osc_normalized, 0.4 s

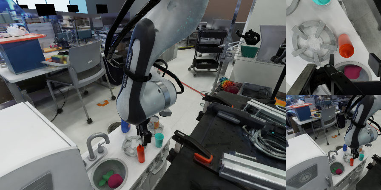R 533 83 148, 0 -1 -100, -86 50 0, 61. Camera 239 421 642, 56 -65 -52, -76 -65 0

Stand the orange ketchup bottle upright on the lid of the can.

[0.000, 0.006, -0.228, 0.006, 0.007, 0.000, -0.38]
